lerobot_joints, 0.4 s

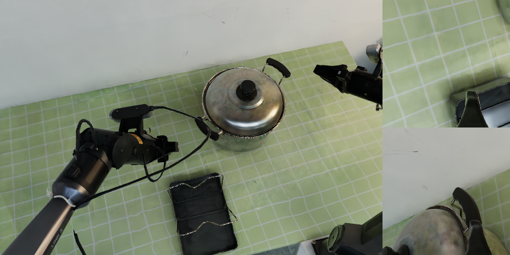R joints -40 103 -59 84 65 -72, 411 -397 189, 79 49 -36, 7 -66 -75, 41. L joints -33 88 -69 -11 48 -15, 301 61 182, 26 -36 -90, -25 -92 30, 42. Camera 22 52 831, 44 -11 -89, -24 -97 0
{"right_j1.pos": -40.3, "right_j2.pos": 103.5, "right_j3.pos": -59.5, "right_j4.pos": 84.3, "right_j5.pos": 64.8, "right_j6.pos": -72.0, "right_grip.pos": 41, "left_j1.pos": -32.9, "left_j2.pos": 88.5, "left_j3.pos": -68.8, "left_j4.pos": -11.3, "left_j5.pos": 48.1, "left_j6.pos": -15.5, "left_grip.pos": 41}

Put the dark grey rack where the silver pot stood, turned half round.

{"right_j1.pos": -40.4, "right_j2.pos": 103.3, "right_j3.pos": -59.5, "right_j4.pos": 85.1, "right_j5.pos": 65.1, "right_j6.pos": -72.0, "right_grip.pos": 41, "left_j1.pos": -25.7, "left_j2.pos": 84.2, "left_j3.pos": -62.1, "left_j4.pos": -21.6, "left_j5.pos": 50.5, "left_j6.pos": 18.0, "left_grip.pos": 43}
